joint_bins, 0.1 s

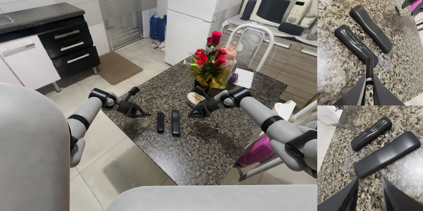R joints -23 24 -21 -72 7 33 -68, 565 -110 103, 6 76 -64, 80 -42 -43, 31. L joints -25 23 -19 -65 13 36 -69, 564 124 101, 7 -81 -58, -69 -46 56, 9. Torso joints 693. Base. Camera 67 60 685, 69 -1 -72, -1 -100 1

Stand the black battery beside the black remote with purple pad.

126 132 123 126 121 122 127 90 124 128 122 129 119 124 127 0 128 128 128 128
